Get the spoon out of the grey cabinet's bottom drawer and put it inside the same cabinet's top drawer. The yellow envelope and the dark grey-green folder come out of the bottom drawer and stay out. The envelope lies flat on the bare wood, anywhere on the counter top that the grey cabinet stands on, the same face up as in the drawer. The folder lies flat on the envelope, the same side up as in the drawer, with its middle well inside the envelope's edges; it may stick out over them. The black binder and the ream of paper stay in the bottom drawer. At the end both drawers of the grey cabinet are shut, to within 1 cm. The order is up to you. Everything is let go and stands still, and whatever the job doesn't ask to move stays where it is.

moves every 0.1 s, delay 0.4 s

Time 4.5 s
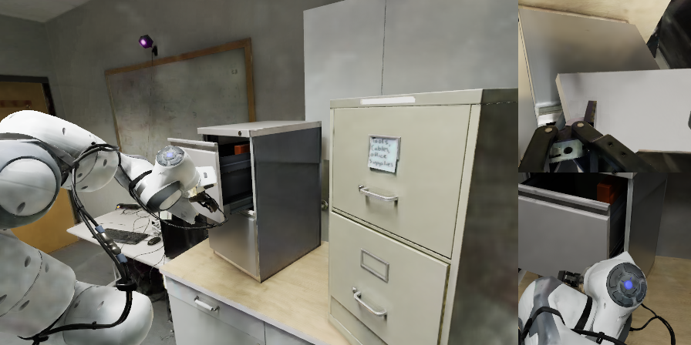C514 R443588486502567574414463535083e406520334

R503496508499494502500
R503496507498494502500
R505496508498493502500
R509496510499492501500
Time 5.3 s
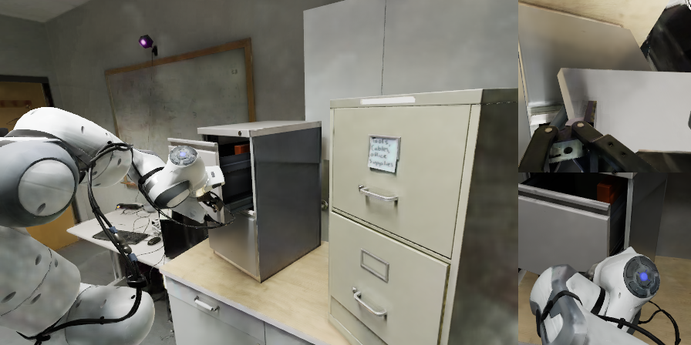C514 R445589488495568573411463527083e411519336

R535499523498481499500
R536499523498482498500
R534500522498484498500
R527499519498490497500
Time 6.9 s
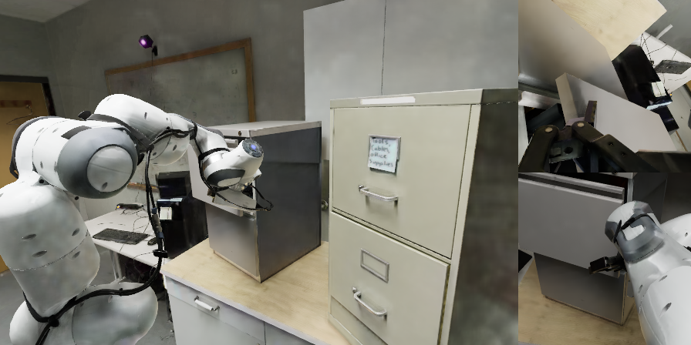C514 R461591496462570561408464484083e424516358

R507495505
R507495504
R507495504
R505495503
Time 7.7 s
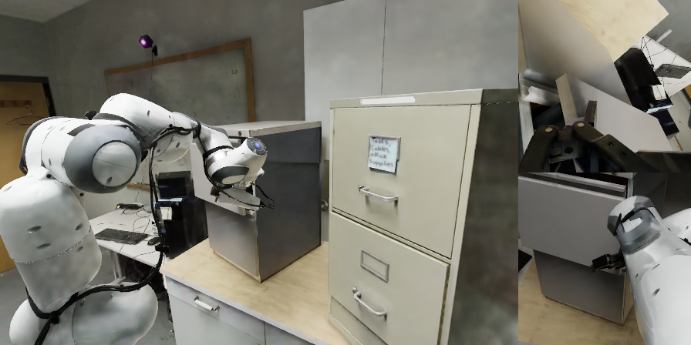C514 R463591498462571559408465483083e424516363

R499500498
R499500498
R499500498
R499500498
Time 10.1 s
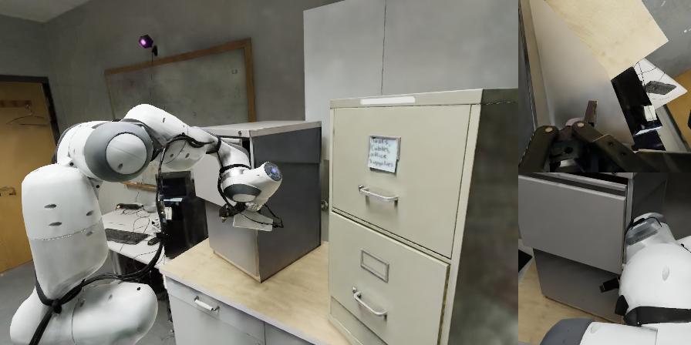C514 R468611496454570555411466470083e424518379

R508508513498497500500
R506507512498496501500
R503506509498496501500
R503506508499496501500
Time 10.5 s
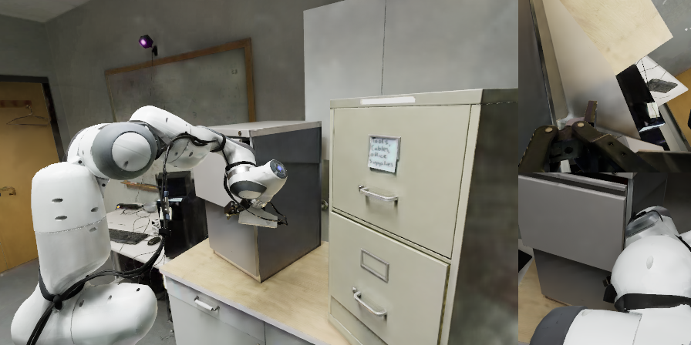C514 R472610500454570555411466470083e424519385

R502506508499497501500
R501506507499497501500
R501506507499497501500
R500506507499496501500
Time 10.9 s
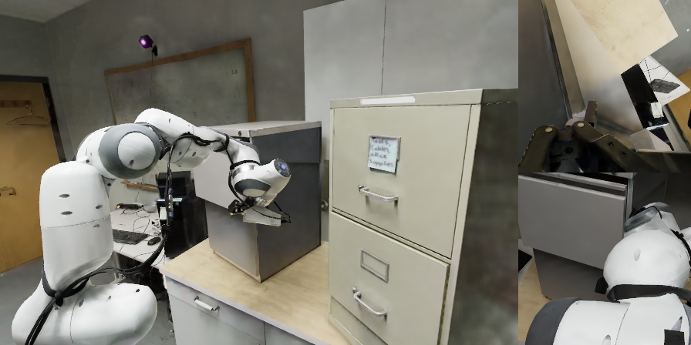C514 R475611503454571554411466470083e424521390

R498506505499496501500
R497506504498497501500
R495506503498497501500
R494505502499497501500
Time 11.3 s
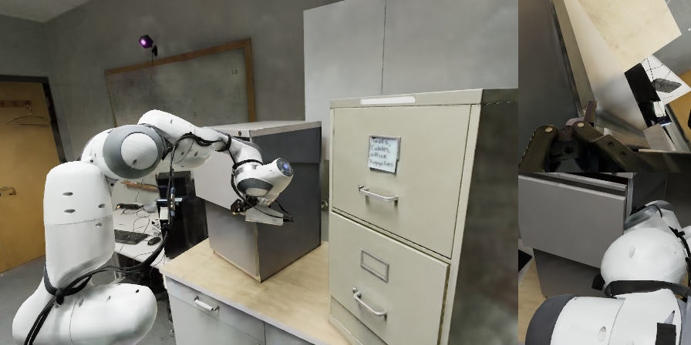C514 R477611505454570554411466470083e424522393

R493505502499497502500
R493505501499497502500
R494505502499497501500
R496504503
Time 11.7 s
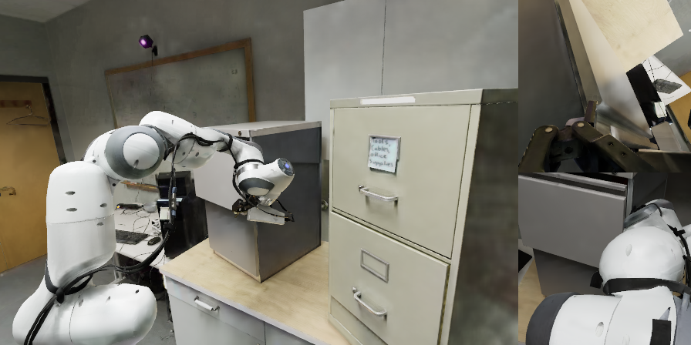C514 R479611505455571554411466469083e425523394

R496502503
R497501503
R497500503
R496499503
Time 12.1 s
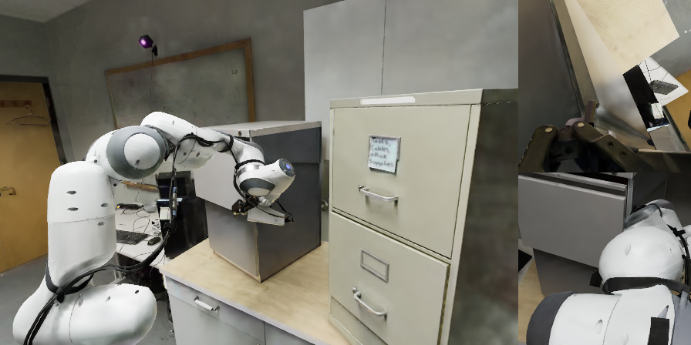C514 R478612505453571553412465468083e425523395

R497499503
R497499503
R496499503
R497499503
R497499503
R497499503
R495498502
R494497501
R494493501
R494490501
R494488501
R494486501
R494486501
R493486500
R489486497
R485486493
R481486490
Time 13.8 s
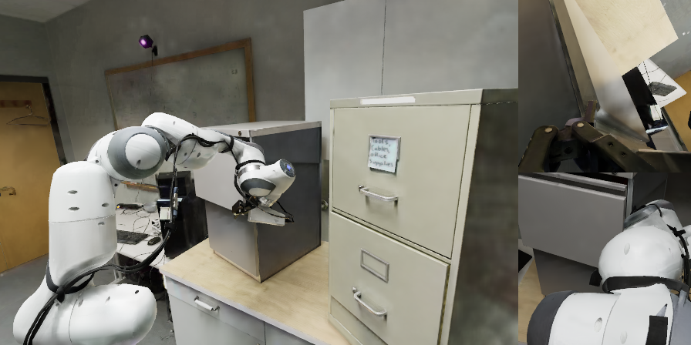C514 R478612505452571552412465468083e425523396

R477487486
R475491479
R472493472
R465492465
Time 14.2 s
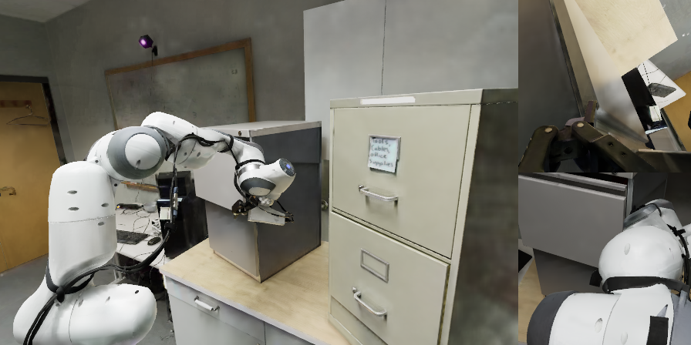C514 R477612505452571552412465467083e425523395

R459492460499501503500
R455491456499501504500
R452491453500500504500
R452491453500500504500
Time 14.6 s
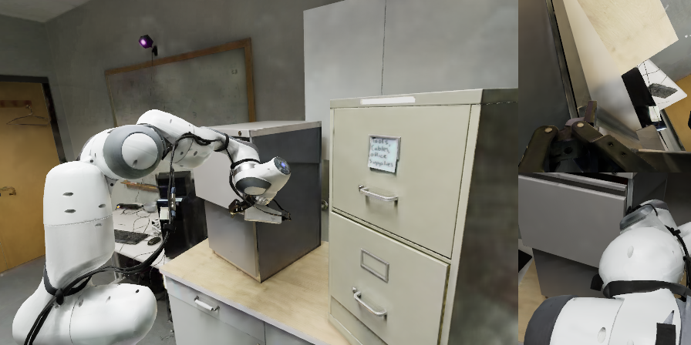C514 R475611505454572552411468467083e424521391

R453491454500500504500
R458492458501500504500
R462492462501500504500
R469492469501500503500
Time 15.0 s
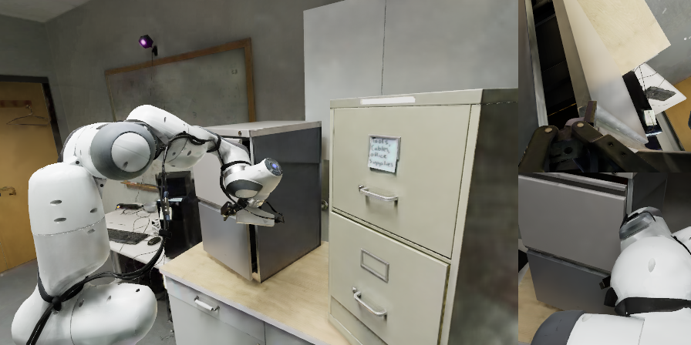C514 R469611499455573552411468468083e423518383

R475492474
R482495478
R487499481
R493500481
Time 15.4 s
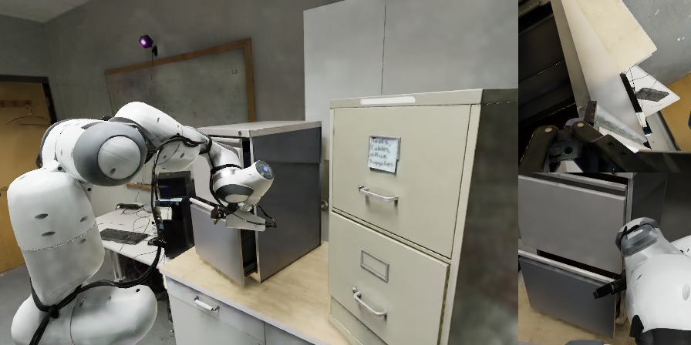C514 R460611491453572552412466467083e423516370

R497501479
R502501477
R506501474
R512500482
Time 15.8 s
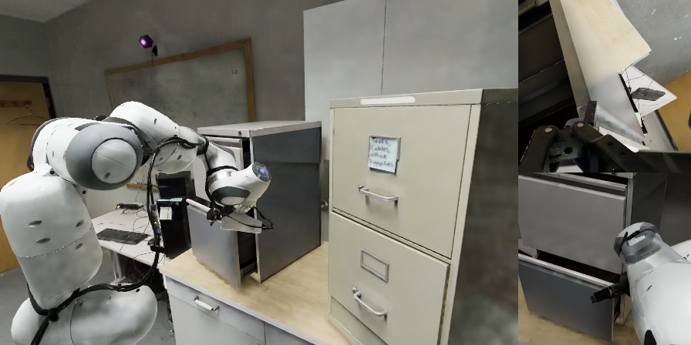C514 R457611488452571552412466467083e424516366

R514499489
R514499494
R513499500
R512501503
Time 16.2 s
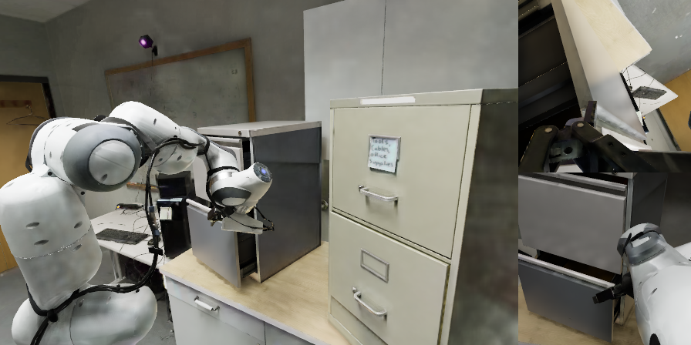C514 R459610487453571553412465468083e424516365

R510502504
R509502504
R509502504
R509501504
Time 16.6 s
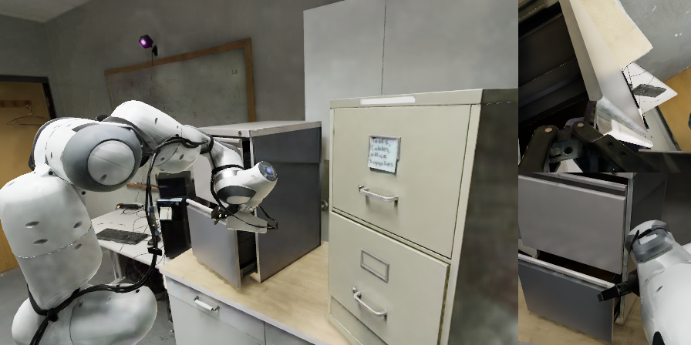C514 R462609487452570553412465467083e424516365

R509501503
R508501501
R506502499
R504502497
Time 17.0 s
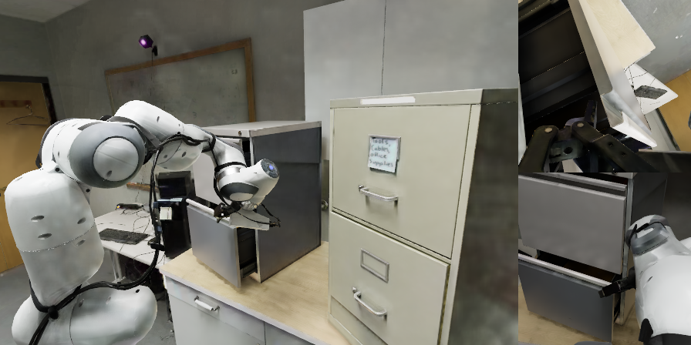C514 R464608489452571552412465467083e424516369

R503502496
R503502495
R502502495
R502501495
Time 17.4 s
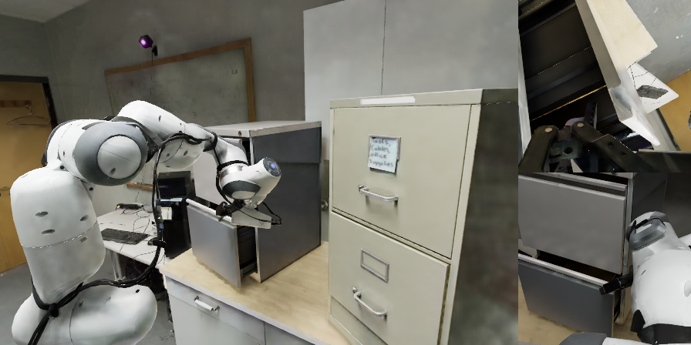C514 R465608491452571552412465467083e424516372

R500501497
R498501498
R497501499
R498501499
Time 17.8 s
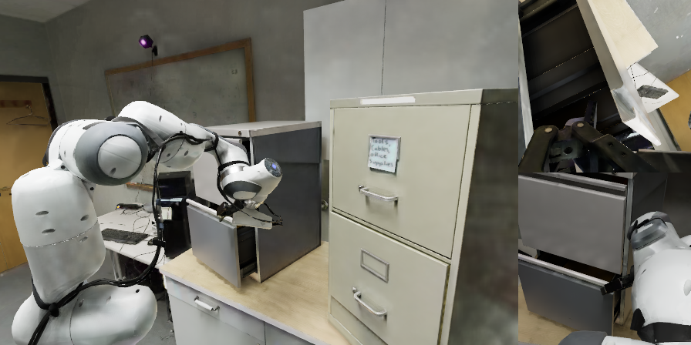C514 R466608491452571552412465467083e424516372

R498501498
R499501498
hold
hold
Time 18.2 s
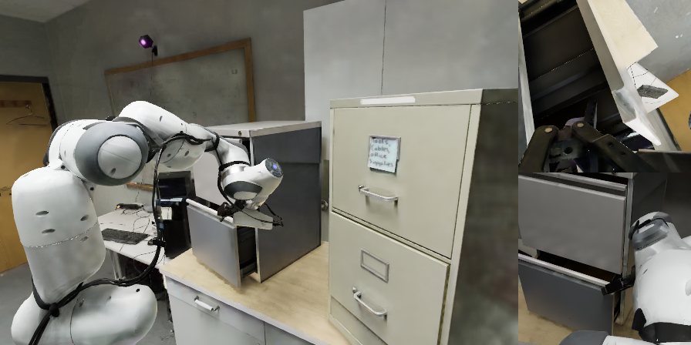C514 R466608490452571552412465467083e424517372

hold
hold
hold
hold
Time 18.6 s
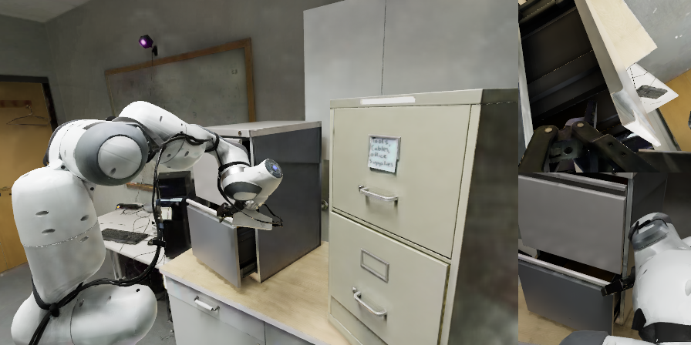C514 R466609490452571552413465467083e424517372

hold
hold
hold
hold
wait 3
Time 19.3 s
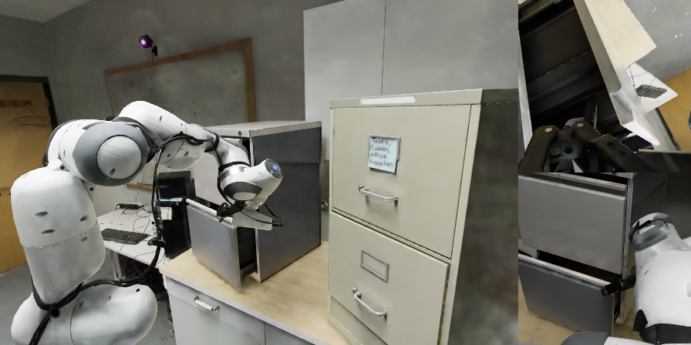C514 R466608490452571552413464467083e424516372

R494500508
R487500515
R482507518
R481514519
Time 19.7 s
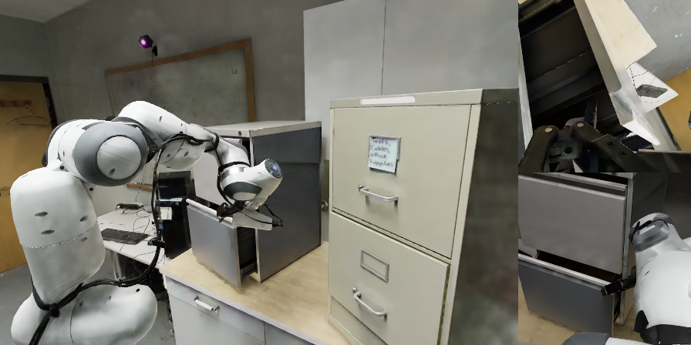C514 R466608490452570552412465467083e424516372

R482515509
R485513500
R485508491498500499500
R481503485498499499500
R472501475496497499500
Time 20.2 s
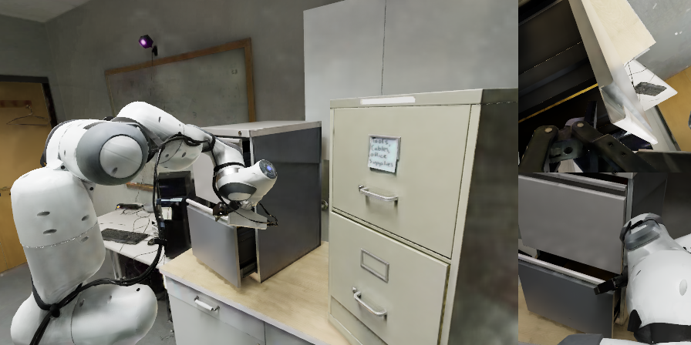C514 R461609494452570553413465466083e424516372

R462501466495494500500
R454500458493493501500
R450499453493493501500
R452499455493494501500
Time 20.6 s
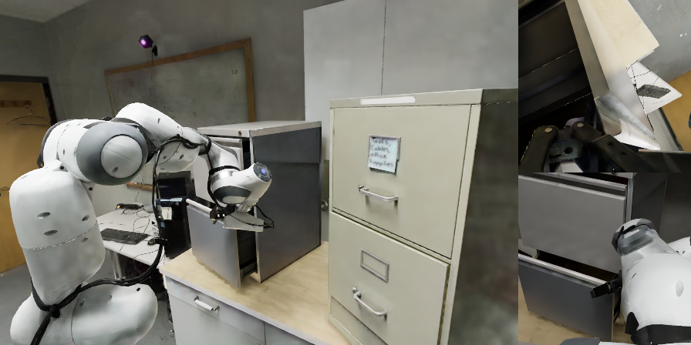C514 R459612494454571553411467467083e423516371

R451499454493494501500
R451499454493494501500
R451499453493494500500
R461499462494496500500
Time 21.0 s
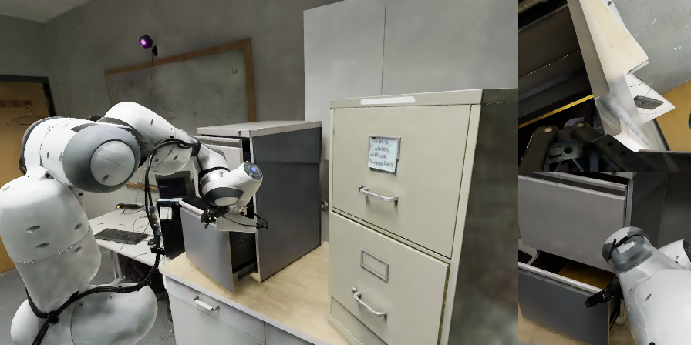C514 R451612486454574548412469464083e423516361

R461499462494496500500
R460499461494495500500
R458499458493495499500
R465499465494496499500
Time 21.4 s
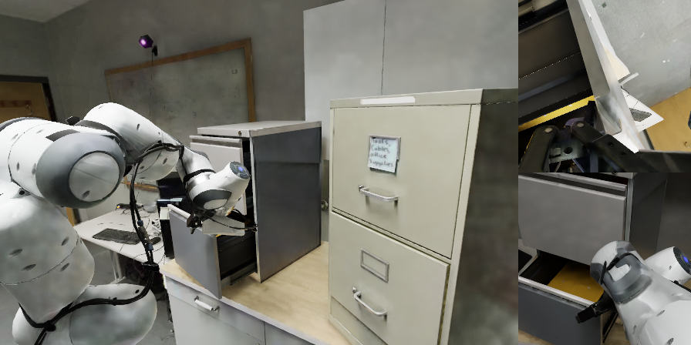C514 R440612476452577543414469460083e422517349

R462498462493495500500
R460498459493495500500
R460498459492495500500
R457498456492495500500
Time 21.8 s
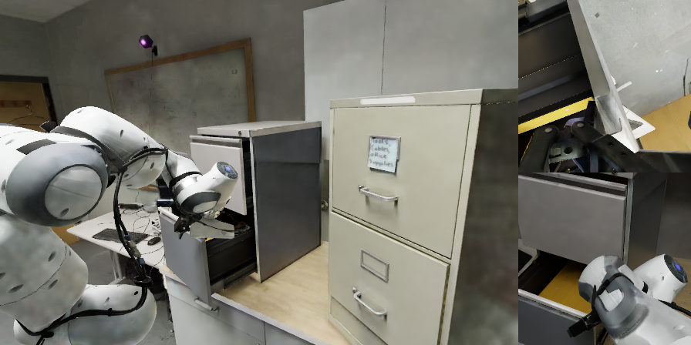C514 R432612468452579539415469458083e419519339

R455498454492494499500
R457497456493495500500
R460497459494497501500
R467497465494498501500
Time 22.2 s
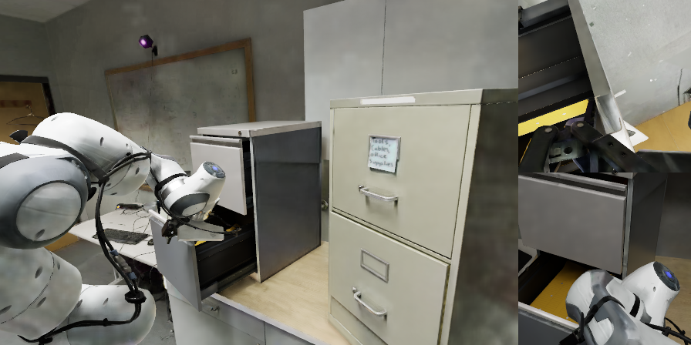C514 R425612461453581536416470456083e417521331

R473497471495499501500
R480498478495500500500
R486498483495500500500
R491498486495500500500
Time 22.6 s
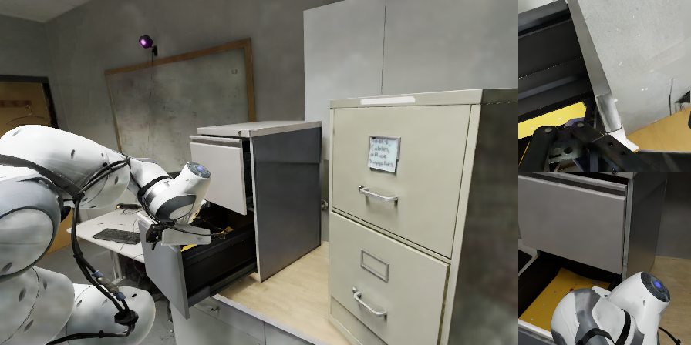C514 R415612452452582531417470453083e413527321

R494498489495500500500
R501498495495500500500
R507498501495500500500
R511488502494499497500
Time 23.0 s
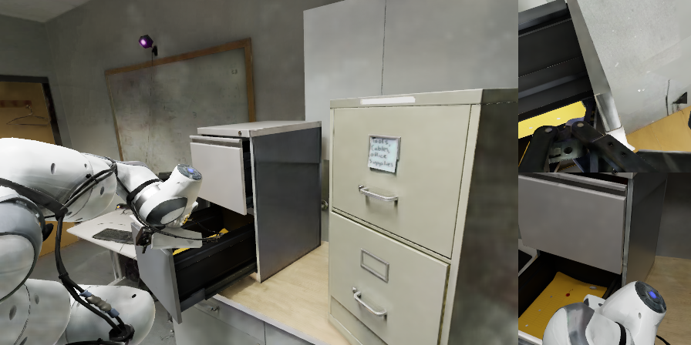C514 R410612447452582531418470452083e411530314

R515478504494498494500e491490515
R518462507493496489500e489488517
R520452510493495484500
R516456522491494481500
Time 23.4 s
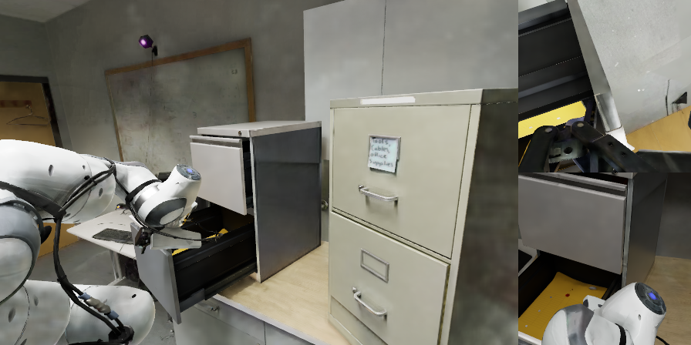C514 R410612447452582531418470452083e411531314

R511465532489494480500
R507479532489495484500
R504493539487495485500
R502502544486496486500
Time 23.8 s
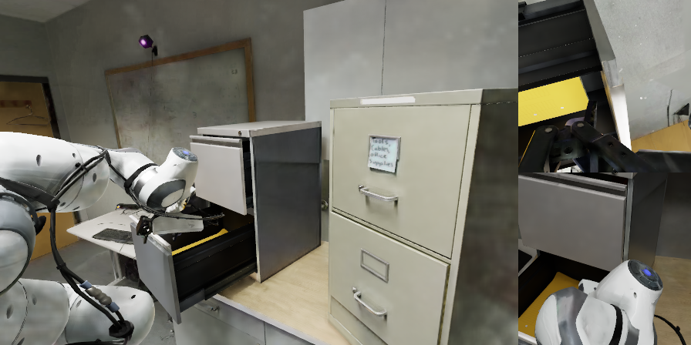C514 R413602450459586529418478448083e409530316

R500505549485496485500
R498506553485496485500
R498506556486496484500
R498506556486497484500
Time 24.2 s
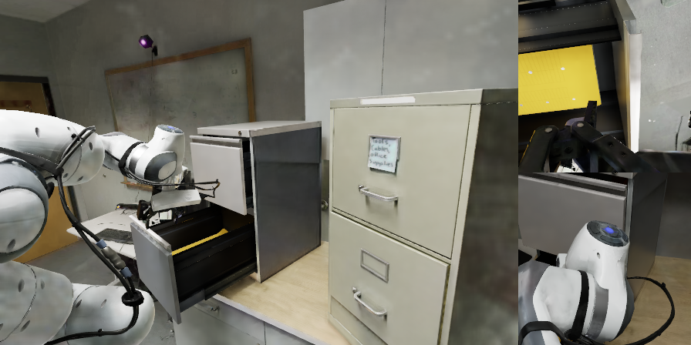C514 R413594458472593524418490443083e408524325

R498506556487497484500
R498506556487497485500
R499505553487498486500
R501504541489499489500
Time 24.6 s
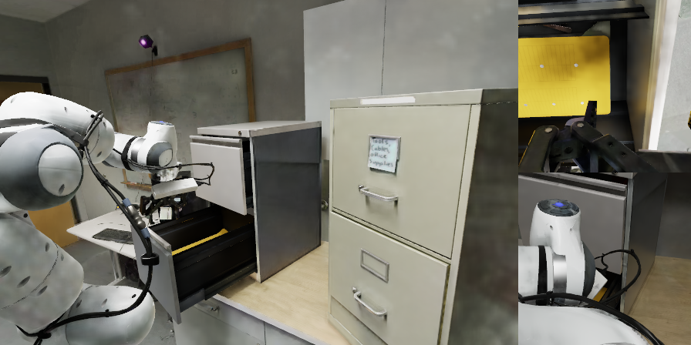C514 R411596471485598514421497439083e408518342

R502504537490500490500
R504503532492501490500
R504501528492501490500
R503501525493501491500
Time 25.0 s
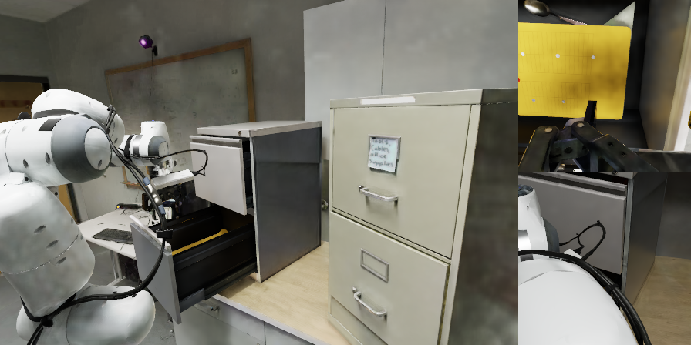C514 R408597485498600506425502434083e409515361

R503501522494501493500
R504501519494502493500
R505501516494502494500
R505501515495503494500
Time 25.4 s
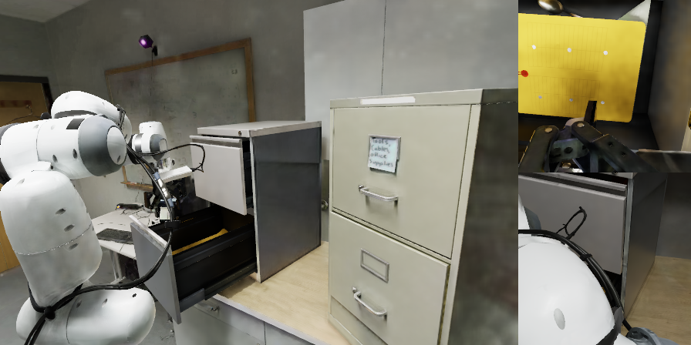C514 R407598493505600501427505432083e409515372

R504502515495503494500
R504502514495503494500
R505502511495503494500
R505502508496503495500
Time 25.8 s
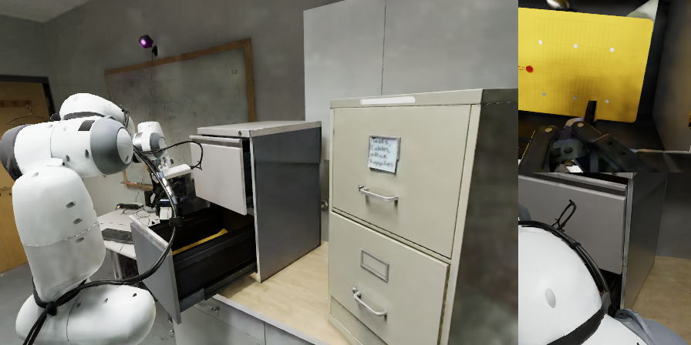C514 R407599497509600499428506431083e409516379

R506501506496503496500
R507501504497503496500
R507500504497503496500
R507500504497503496500
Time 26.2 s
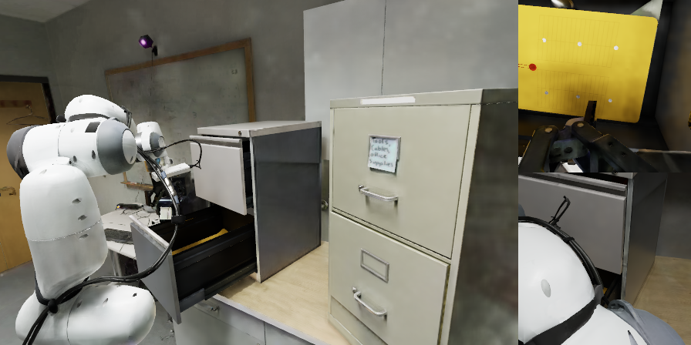C514 R406599500511599498429506430083e409517382

R505501504497503497500
R502502504498502498500
R501502503
hold
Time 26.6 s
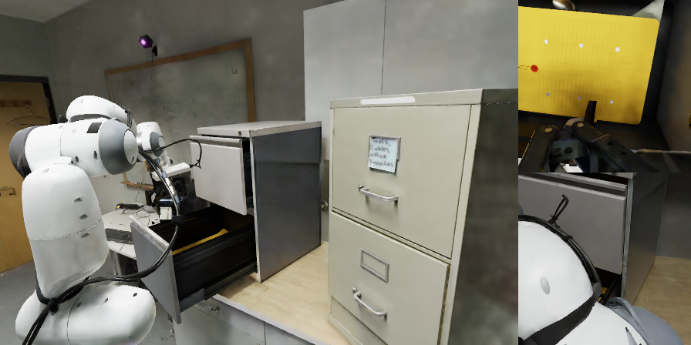C514 R407599500513599497429507430083e409518384

hold
R500498498
R500498498
R500499497
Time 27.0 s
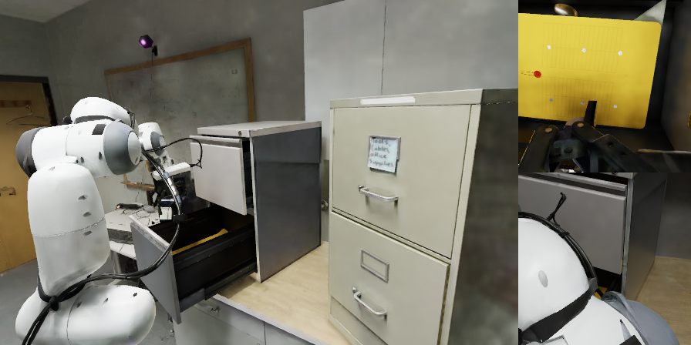C514 R408599501515599494427507432083e409518386

R500499497
R500499497
R500499497
R500499497
R497514498500500501500
R494530498500500502500
R492542500
R490551502501500504500
R489555504502501504500
R488554505502501505500
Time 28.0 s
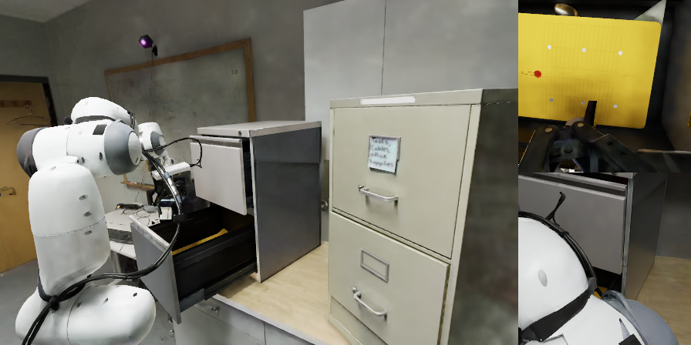C514 R407600501515599494427507432083e409518387

R489554504502501504500
R490554503501501504500
R491553503501501503500
R494553502
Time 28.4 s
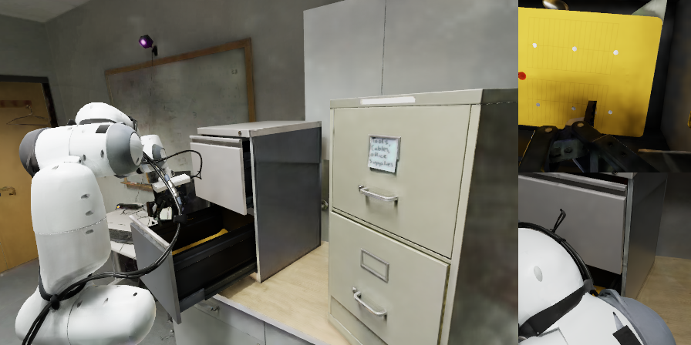C514 R406613501514599493428506431083e409519389

R496553502
R499552501501501500500
R501553501
R501553501
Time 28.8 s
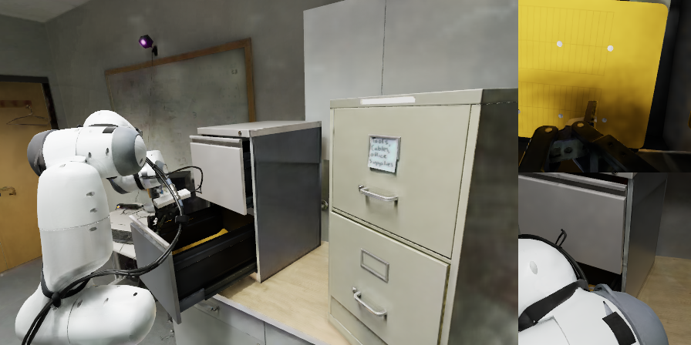C514 R404627500512599493427504431083e409521393

R502551501501501499500
R502538502
R502530503503500498500
R502523505504500497500
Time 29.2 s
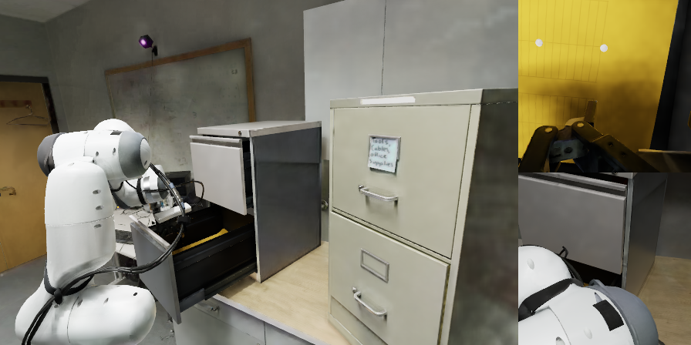C514 R403642500512599492427504432083e409523398

R502518504506500496500
R501515503507500495500
R501512503507499495500
R501511502506499496500
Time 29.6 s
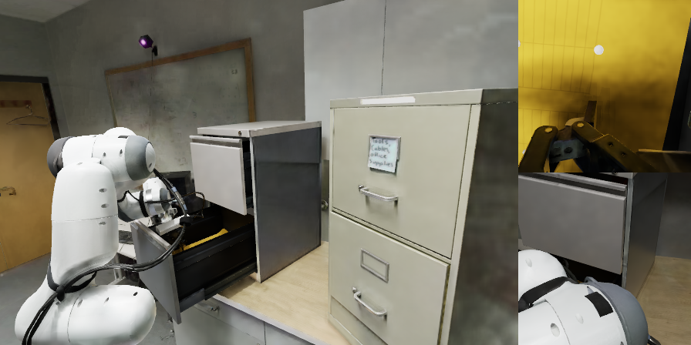C514 R403652499514599492427505431083e409525403

R502508501505500497500
R502507500503500499500
R504506501503500499500
R506506502504500498500
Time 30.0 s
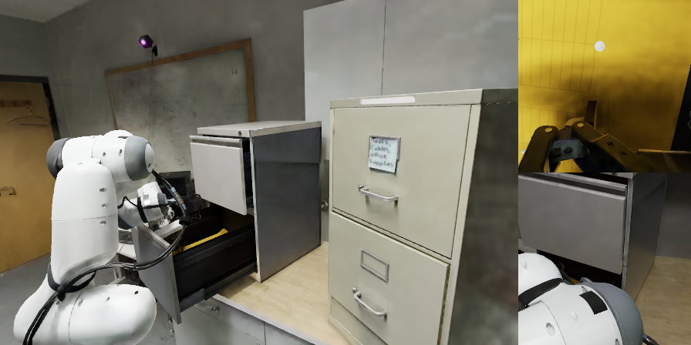C514 R403655500519598497429512431083e408526404

R508506504504500498500
R508506504504500498500
R508506506505500498500
R508507506505500498500
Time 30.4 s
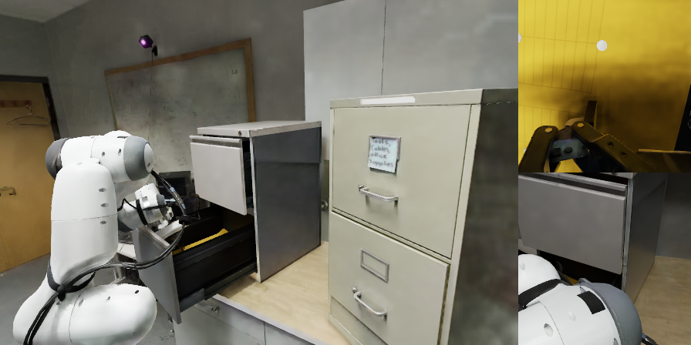C514 R403656500522598499429515431083e408526404

R507506505504500499500
R506506504
R506505505
R507505506
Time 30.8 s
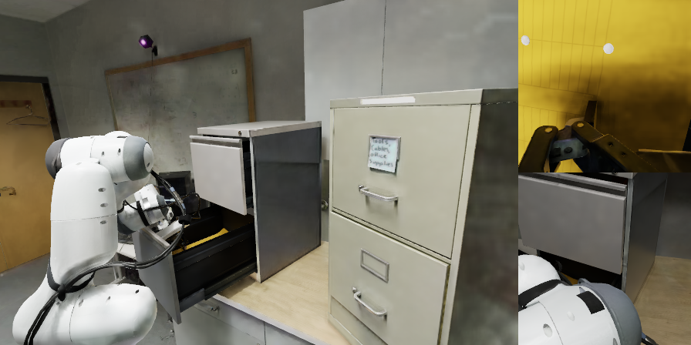C514 R405656502525597502430520431083e408526404

R508505507
R509505509
R508505509
R506506508
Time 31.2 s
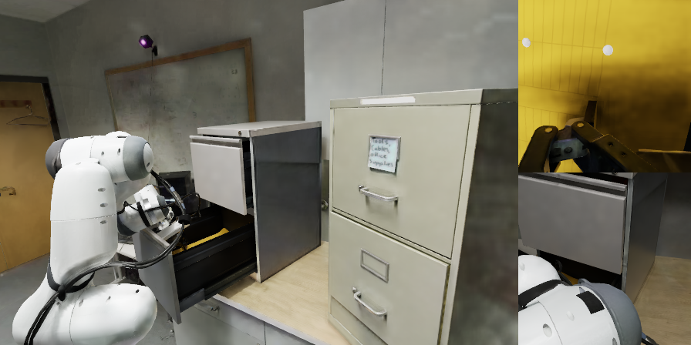C514 R406656502526597504430521432083e408526404

R505506508
R504506508
R504506508
R504506508
